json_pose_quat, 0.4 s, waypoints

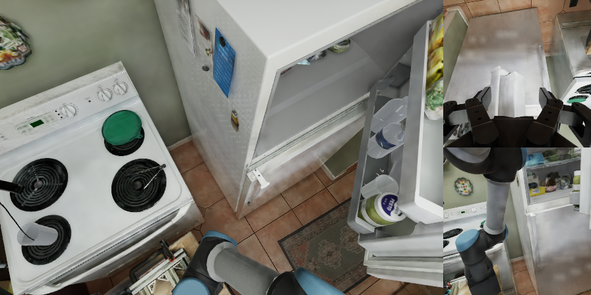R 374 -481 332, 32 65 -69, -90 44 0, 65. Camera 152 13 1058, 30 28 -91, 67 -74 0
{"arm": {"position": [0.374, -0.481, 0.332], "rotation": [0.333, -0.485, 0.782, 0.206], "gripper": 0.065}}

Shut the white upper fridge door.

{"arm": {"position": [0.456, -0.439, 0.311], "rotation": [0.306, -0.615, 0.670, 0.282], "gripper": 0.064}}
